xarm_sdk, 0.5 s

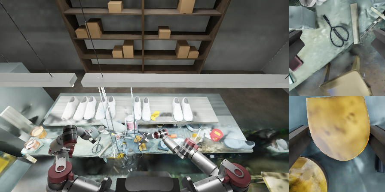R 470 69 12, 24 48 -85, 90 -43 1, 69. L 370 454 301, 27 -2 -96, -64 -75 -17, 82. Camera -71 21 1292, 68 -1 -73, 0 -100 1
right.set_servo_cartesian([470.1, 69.1, 12.2, 179.2, -32.1, 65.1])
right.set_gripper_position(708)
left.set_servo_cartesian([370.2, 454.1, 300.6, -170.1, -12.4, -42.6])
left.set_gripper_position(845)

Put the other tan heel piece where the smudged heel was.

right.set_servo_cartesian([470.6, 70.3, 12.8, 179.2, -32.2, 64.9])
right.set_gripper_position(850)
left.set_servo_cartesian([370.1, 454.2, 300.6, -170.1, -12.4, -42.6])
